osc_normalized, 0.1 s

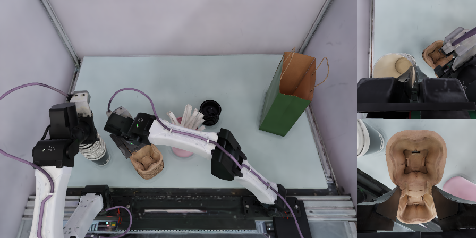R 202 189 126, 38 30 -88, 64 -76 2, 68. L 203 314 247, 74 3 -68, 5 -100 1, 7. Camera -171 7 957, 50 3 -86, 1 -100 -3

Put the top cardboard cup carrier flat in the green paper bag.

[0.002, 0.005, 0.030, 0.009, -0.003, 0.000, -0.54, 0.000, 0.000, 0.000, 0.000, 0.000, 0.000, 0.93]
